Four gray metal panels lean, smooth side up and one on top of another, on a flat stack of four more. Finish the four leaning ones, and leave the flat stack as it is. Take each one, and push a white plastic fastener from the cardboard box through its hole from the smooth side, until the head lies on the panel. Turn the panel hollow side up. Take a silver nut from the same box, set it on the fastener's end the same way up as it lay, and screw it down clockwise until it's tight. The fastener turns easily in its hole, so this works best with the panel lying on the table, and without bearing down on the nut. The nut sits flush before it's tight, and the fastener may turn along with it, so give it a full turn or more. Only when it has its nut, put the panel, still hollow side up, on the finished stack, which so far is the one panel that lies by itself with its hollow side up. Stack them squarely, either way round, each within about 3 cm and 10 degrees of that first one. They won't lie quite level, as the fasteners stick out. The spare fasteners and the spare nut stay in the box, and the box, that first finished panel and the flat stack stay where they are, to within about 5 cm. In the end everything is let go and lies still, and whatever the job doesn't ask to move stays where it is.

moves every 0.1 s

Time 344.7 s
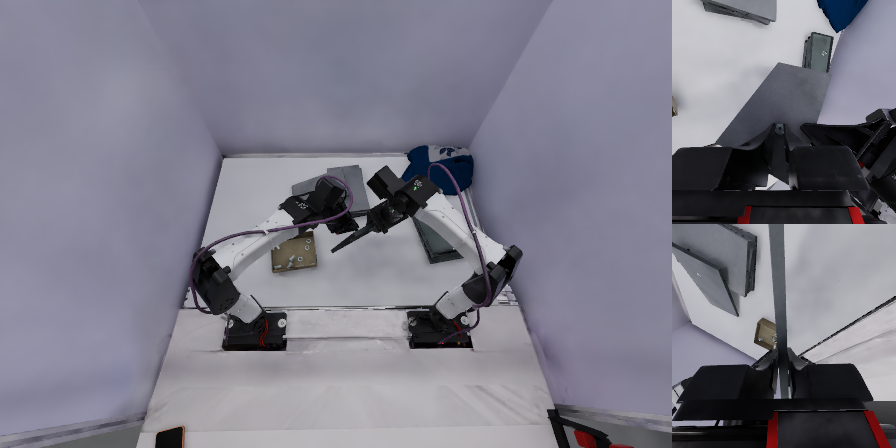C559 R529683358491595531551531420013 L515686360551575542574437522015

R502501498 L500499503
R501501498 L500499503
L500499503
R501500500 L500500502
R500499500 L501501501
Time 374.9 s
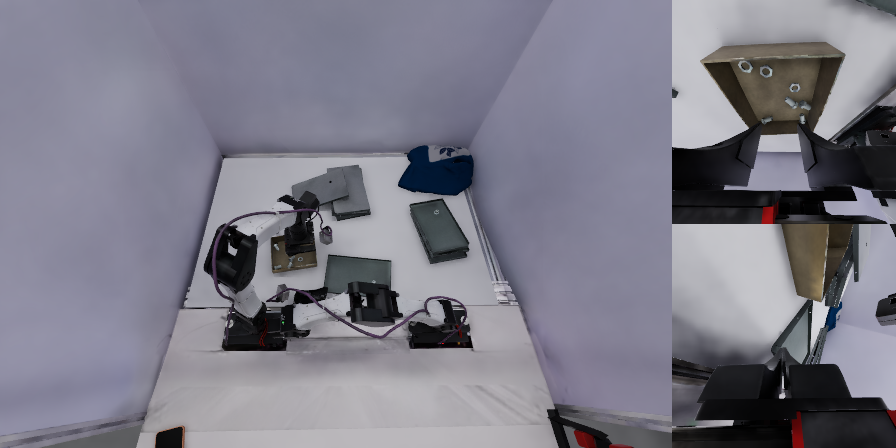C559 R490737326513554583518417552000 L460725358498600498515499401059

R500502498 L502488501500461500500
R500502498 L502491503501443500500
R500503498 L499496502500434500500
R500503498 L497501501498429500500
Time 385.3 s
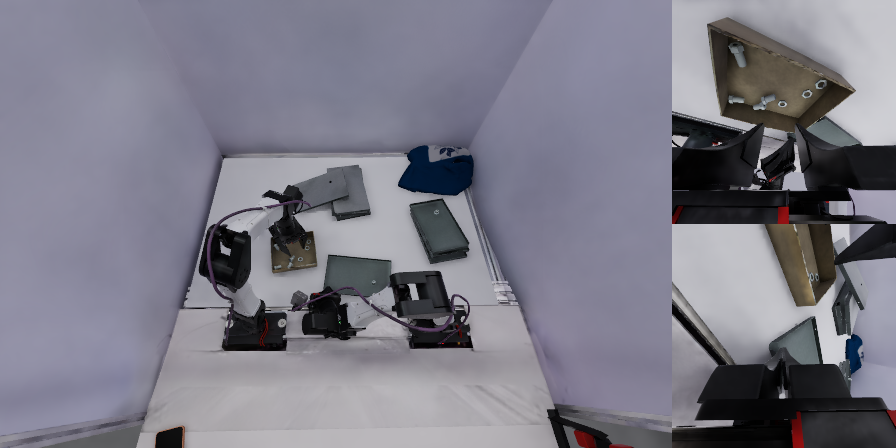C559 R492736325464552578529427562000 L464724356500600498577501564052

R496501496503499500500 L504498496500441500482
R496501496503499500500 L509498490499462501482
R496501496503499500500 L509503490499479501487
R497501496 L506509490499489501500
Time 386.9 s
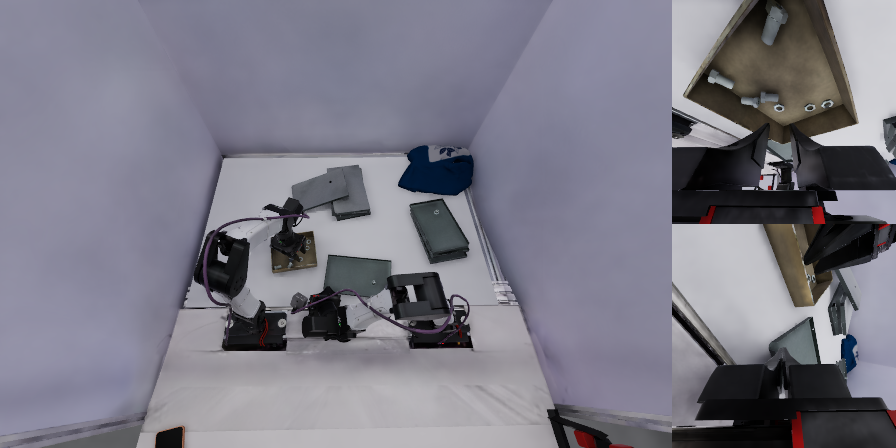C559 R492736325464548580529424559000 L467732353501600500544500590034

R498500498 L498510499
R498500498 L498509498
R498500498 L498509497498499502500
R498500498 L498509497497499502500
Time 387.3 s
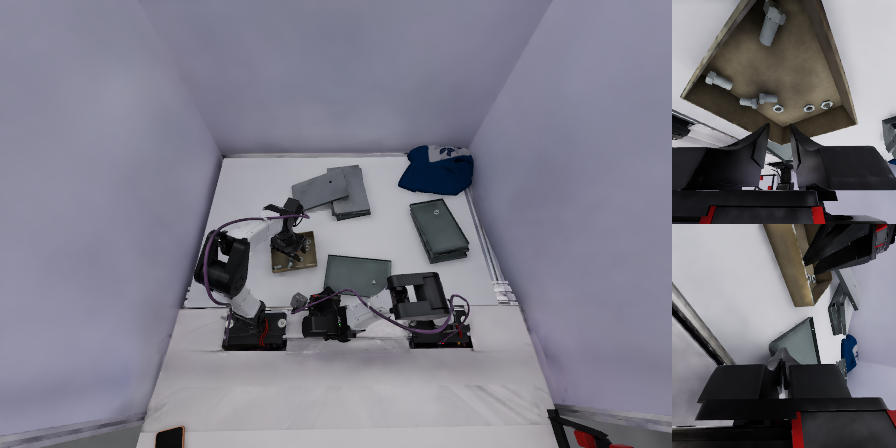C559 R491736325464548580529424559000 L467732353501600500544500590034

R498500498 L498508497
R498500498 L498505498
R498500498 L498502499
R498500498
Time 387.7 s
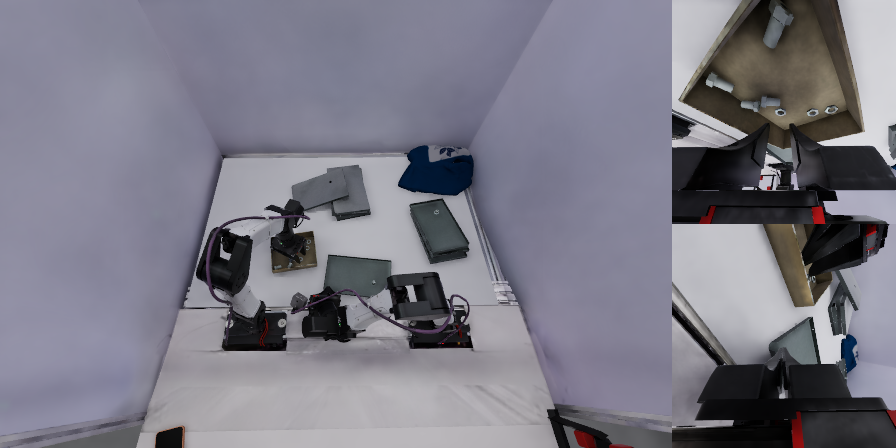C559 R491736325464548580529424559000 L467734352500600497543503590034

R498500498
R498500498
R498500498
R498500498 L498503502501499500500
R498500498 L498506503501498500500
R498500498 L498508503
R498500498 L498508504
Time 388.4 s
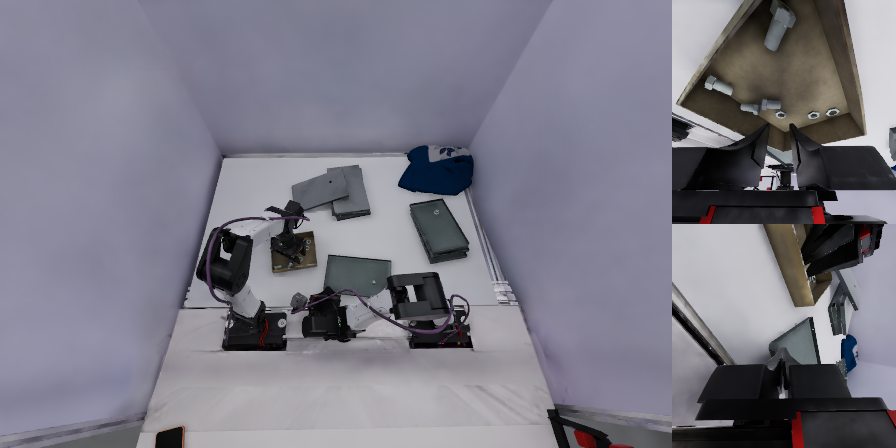C559 R491736325464548580529424559000 L466735352500600498543502590034

R498500498 L498510503
R498500498 L498511503
R498500498 L498511503
R498500498 L498507503
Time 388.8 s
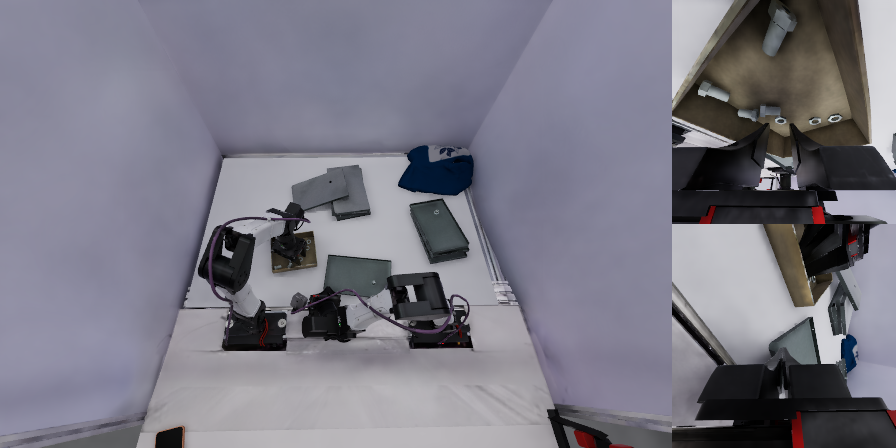C559 R491736325464548580529424559000 L466738352500600498542502590034

R498500498 L498504503
R498500498 L498502503
R498500498 L498501502
R498500498 L498501502
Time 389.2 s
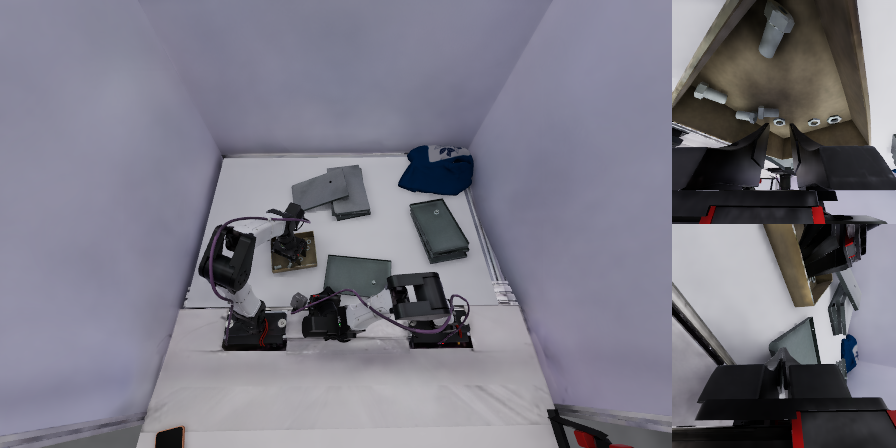C559 R491736325464548580529424559000 L467739353500600498542502591034

R498500498 L497501502
R498500498 L498501502
R498500498 L498501501
R498500498
R498500498
R498500498
R498500498 L499500501500499500500
R498500498 L498501501
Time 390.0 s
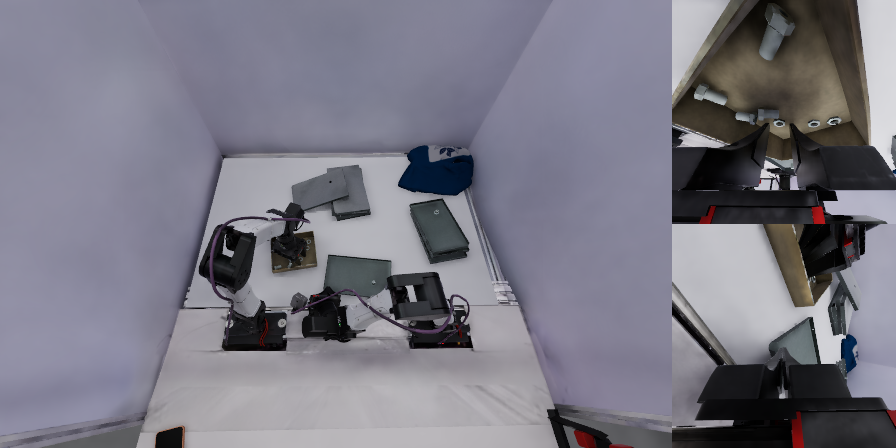C559 R491736325464548580529424559000 L466739353500600498542502591034

R498500498 L499502501499499501494
R498500498 L499504500498499501494
R498500498 L500504500498499501468
R498500498 L500503499498500501471
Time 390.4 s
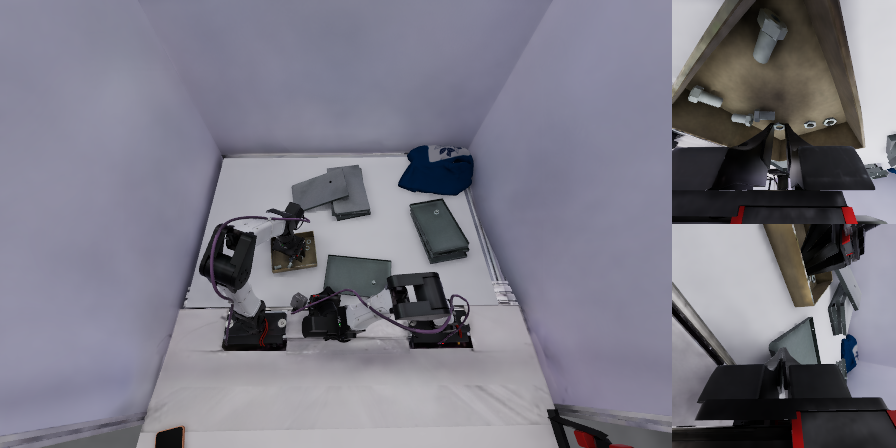C559 R491736325464548580529424559000 L467739354500600499541500591019

R498500498 L499503497498500501482
R498500498 L498503497498500501482
R498500498 L498503497498500501482
R498500498 L499485496497500501490
R498500498 L499467495497500501490
R498500498 L511456493
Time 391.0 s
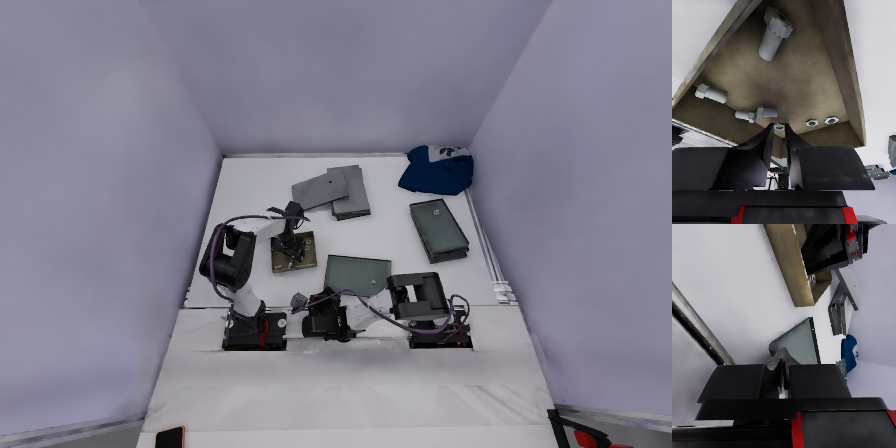C559 R491736325464548580529424559000 L466737354499600497541503591019

R498500498 L524450492
R498500498 L535456487500501500490
R498500498 L543465480
R498500498 L543473479
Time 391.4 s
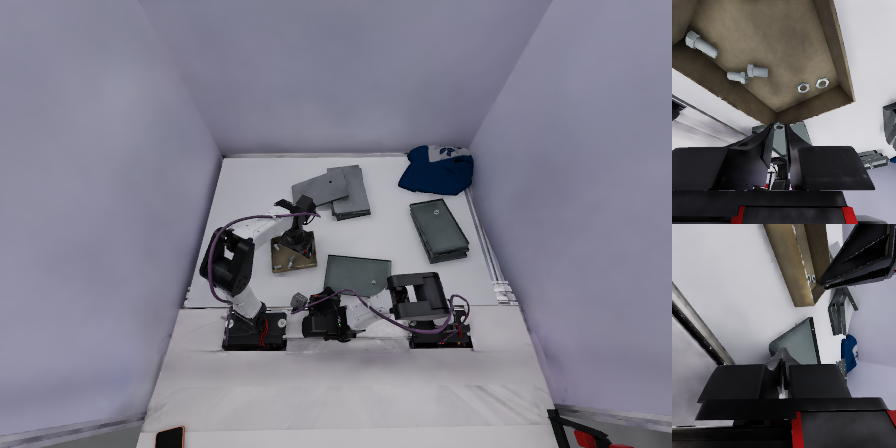C559 R491736325464548580529424559000 L477727352499600498543502590019

R498500498 L542477481499500501490
R498500498 L543479483499500500490
R498500498 L543483484499501501490
R498500498 L544489483499503501490
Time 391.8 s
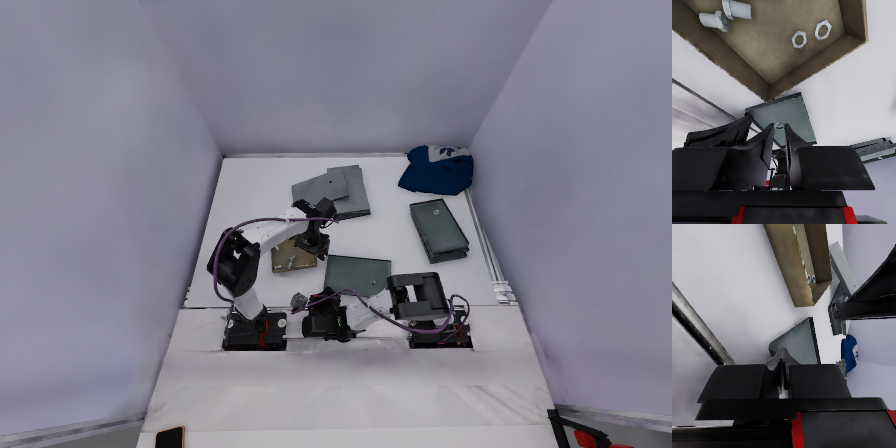C559 R491736325464548580529424559000 L490722348500600499546501589019

R498500498 L544492483499505501490
R498500498 L544495484499507501490
R498500498 L545496485499508501490
R498500498 L545496485500509500490
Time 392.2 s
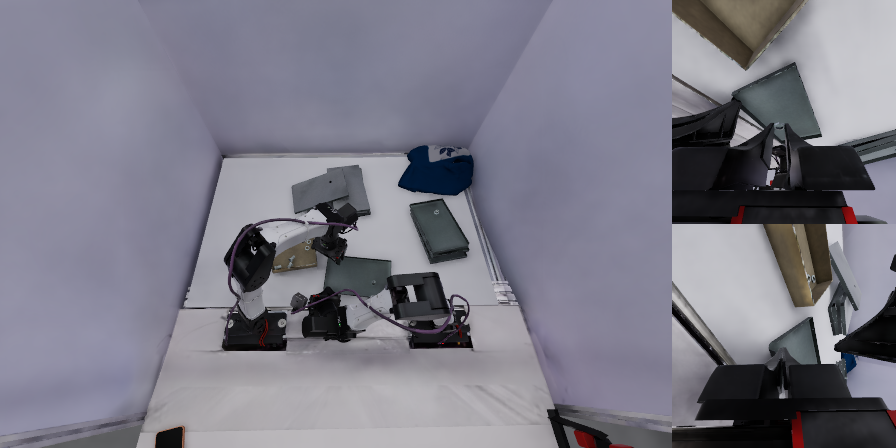C559 R491736325464548580529424559000 L504722344499600499552502585019

R498500498 L545496484500510500490
R498500498 L544497482500510500490
R498500498 L544499481500510500490
R498500498 L540501481500509501490
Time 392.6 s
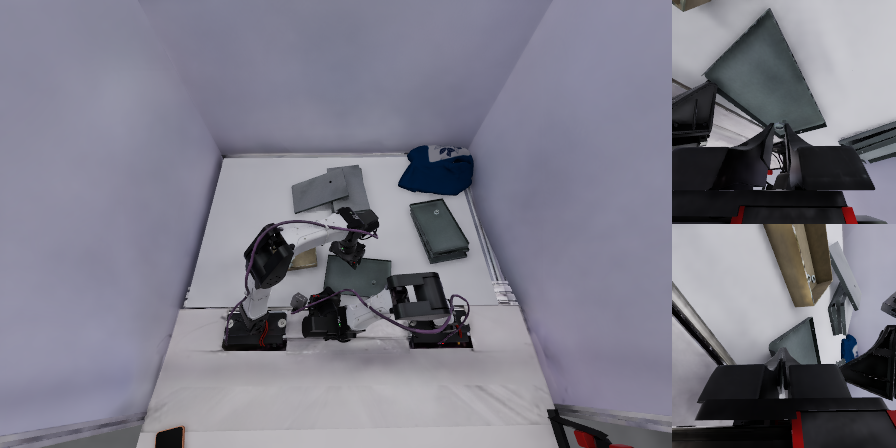C559 R491736325464548580529424559000 L518724341499600499561501579019

R498500498 L528500484499507501490
R498500498 L522500485499506501490
R498500498 L517500486500505500490
R498500498 L518500486500505500490
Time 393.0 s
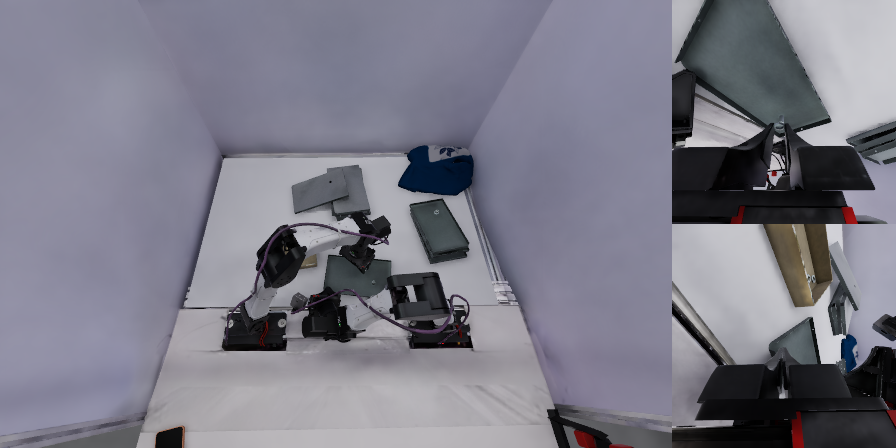C559 R491736325464548580529424559000 L525726338498600499565502576019

R498500498 L518500486500505500490
R498500498 L518499488500504499490
R498500498 L515498490500503499490
R498500498 L513497491500503499490
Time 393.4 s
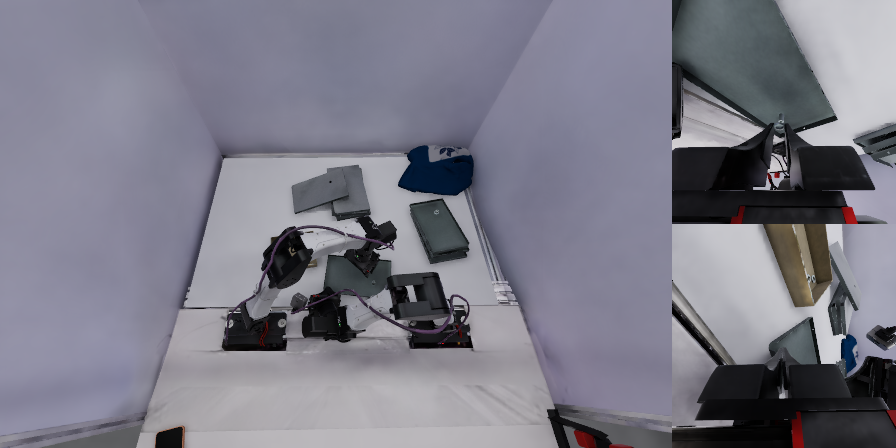C559 R491736325464548580529424559000 L528728335498600499567502574019

R498500499 L514497491500503499490
R498500498 L514497490500503499490
R498500498 L513497490500503499490
R498500498 L511496491500503499490
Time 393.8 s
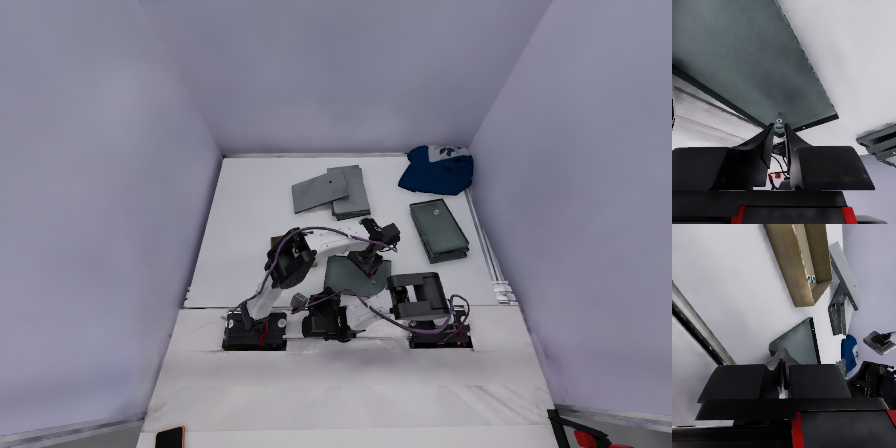C559 R491736325464548580529424559000 L531729334498600499568503573019

R498500499 L509495493
R498500498 L507494494
R498500498 L506494494
R498500498 L506494494
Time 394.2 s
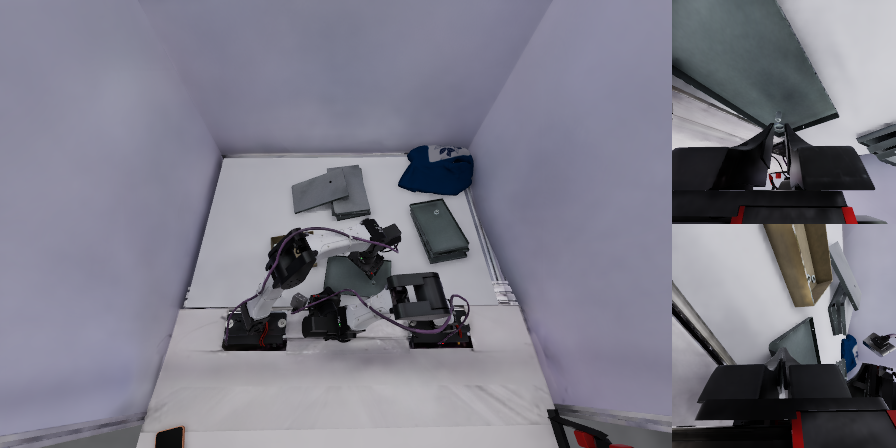C559 R491736325464548580529424559000 L532729334498600499569502572019

R498500499 L505494494
R498500499 L503496495
R498500499 L499499497
R498500498 L498500499
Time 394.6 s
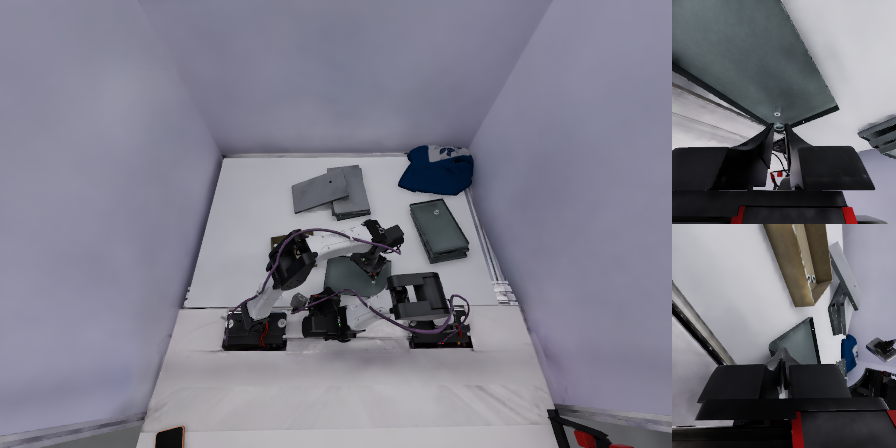C559 R491736325464548580529424559000 L533728333499600500570501571019

R498500498 L498501500
R498500498
R498500499
R498500499
R498500499 L502504498501500498490
R498500499 L504506496
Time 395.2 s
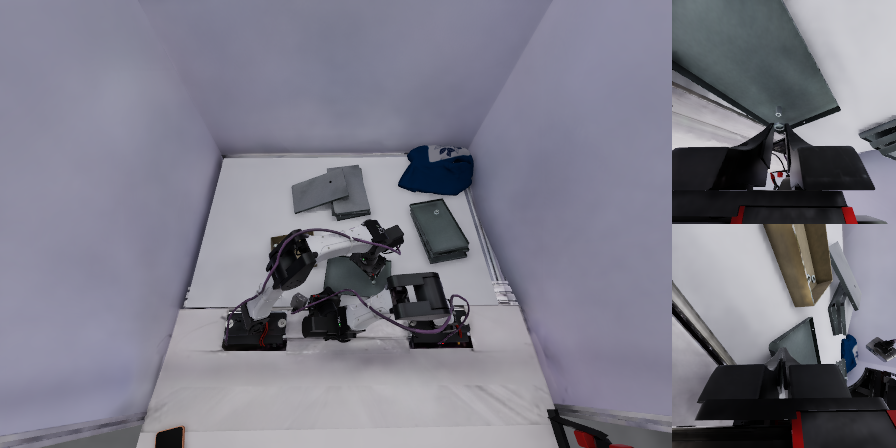C559 R491736325464548580529424559000 L533728333498600499570502571019

R498500498 L505509495501500497490
R498500498 L504508494501500497490
R498500499 L504509495501500497490
R498500499 L504508497501500497490
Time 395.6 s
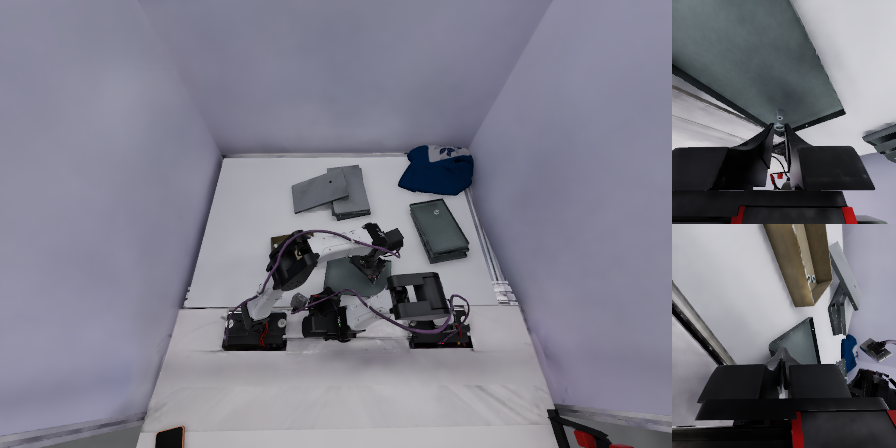C559 R491736325464548580529424559000 L533730331499600499570501572019

R498500499 L504508498501500497490
R498500498 L503508498501500497490
R498500499 L502507497
R498500499 L502505497
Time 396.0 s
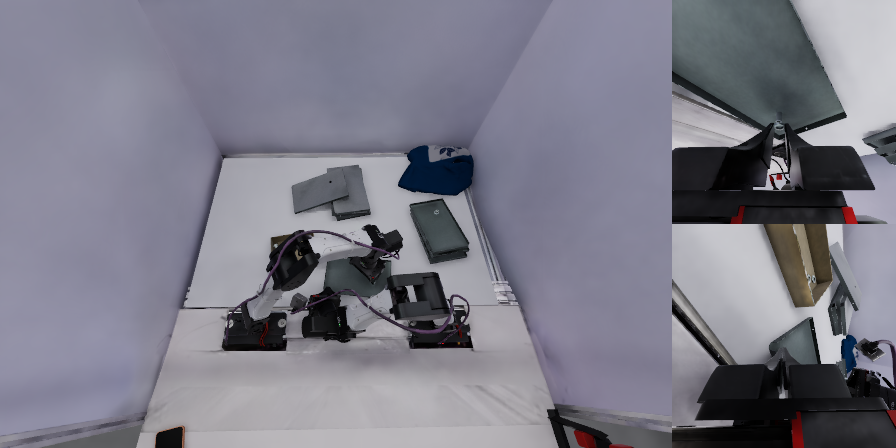C559 R491736325464548580529424559000 L533732331499600500569501572019

L502502497
L502501497
L501501497
L501500498
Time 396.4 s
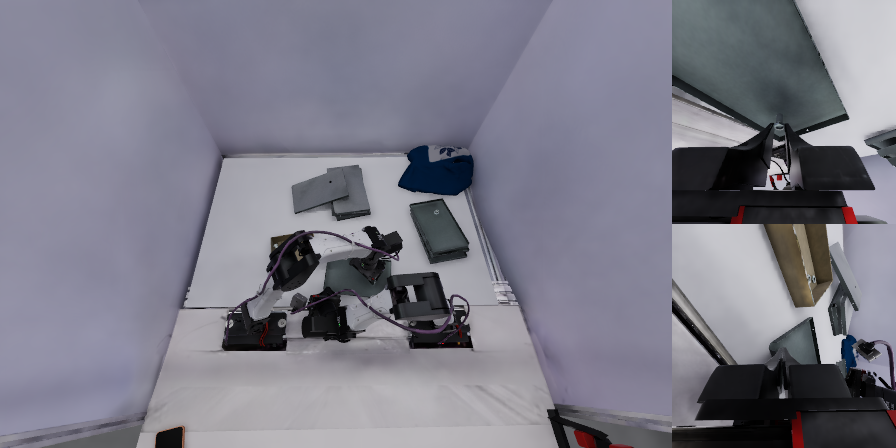C559 R491736325464548580529424559000 L533734331500600500570500572019

L502498499
L502496500
L502496500
L501495500
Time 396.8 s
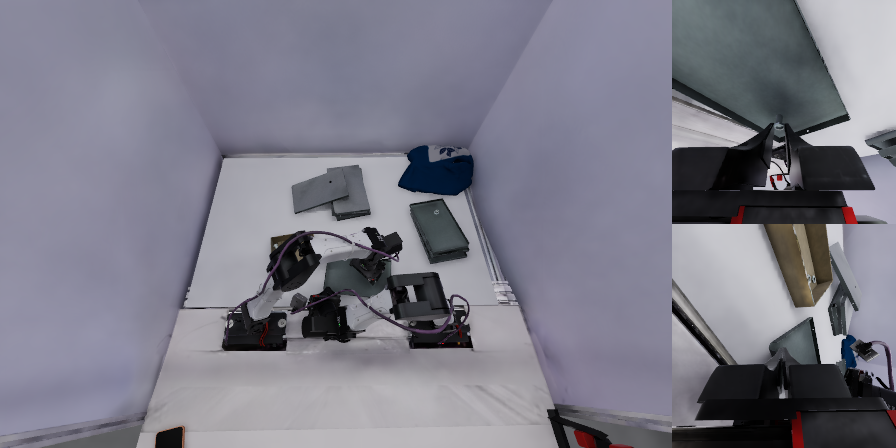C559 R491736325464548580529424559000 L534734331500600500570500572019

L501495500
L500495500
L500496500
L500497500
hold
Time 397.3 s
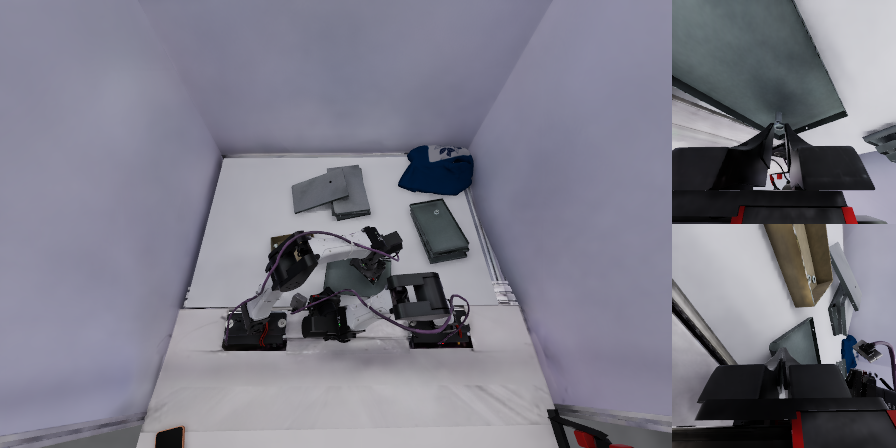C559 R491736325464548580529424559000 L534733331502600501570498572019

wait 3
L500504498
L500506497499501502490
L501509495
L501508497
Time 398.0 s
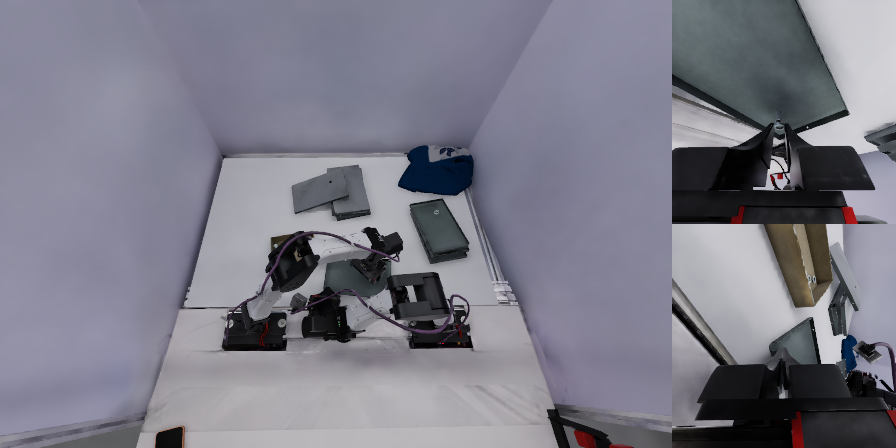C559 R491736325464548580529424559000 L534733330502600501570499571019

L500508498
L500508500
L499508500
L499510500
L499512500499501503490
L499514500499501503490
L499516500499501504490
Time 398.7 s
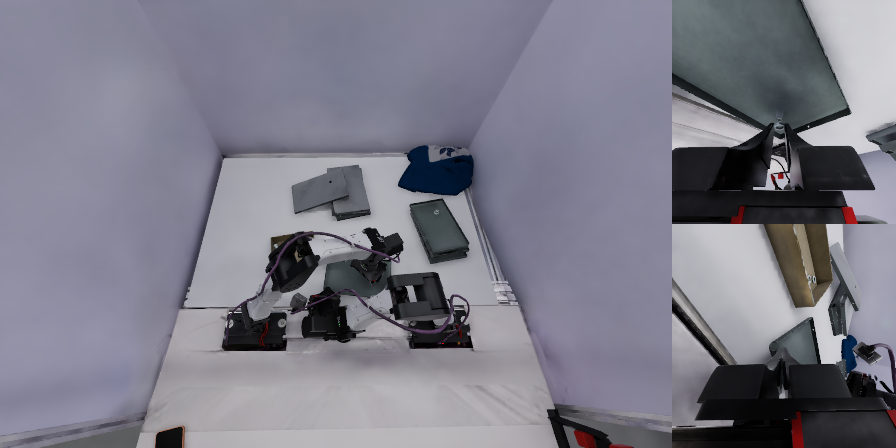C559 R491736325464548580529425559000 L534733330501600500570499571019

L499516500499501504490
L500514500499501503490
L500512501
L501509501
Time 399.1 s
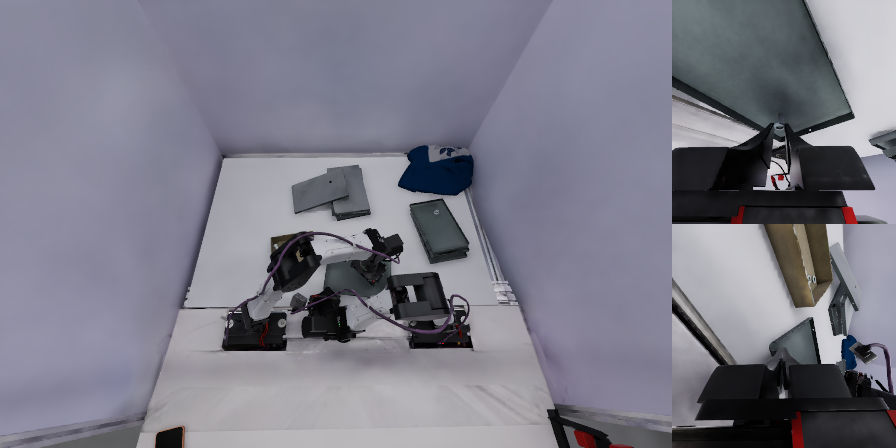C559 R491736325464548580529425559000 L534735329500600500570500571019

L501509501
L501509501
L501508501
L501506501
L501505501
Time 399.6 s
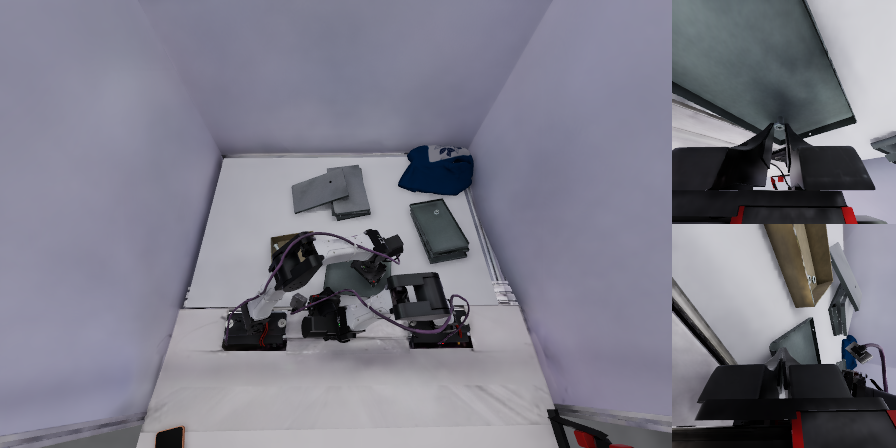C559 R491736325464549580529425559000 L534737330499600499570501571019

L501502501
hold
L501498500
L501498500
L501498500
hold
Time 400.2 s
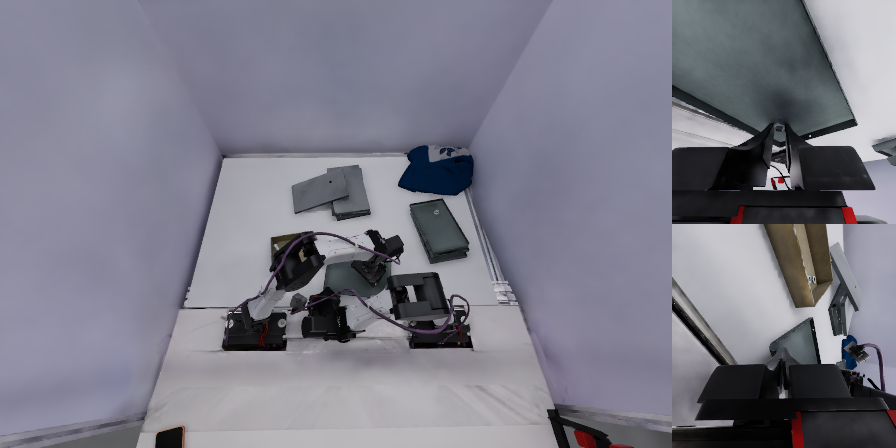C559 R491736325464549580529425559000 L534737330499600500571501571019

hold
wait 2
L500499500500499500514
L500499500500499500509
L500499500500500500508
